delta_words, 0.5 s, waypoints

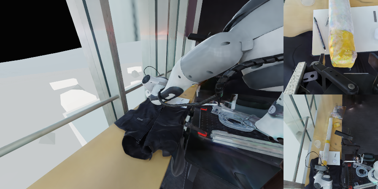R 173 374 704, 46 71 53, 76 -1 -65, 87. Camera 467, -3 42 91, 100 8 0

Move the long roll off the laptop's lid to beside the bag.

R right 20 down 38 away 25 tipaway 0
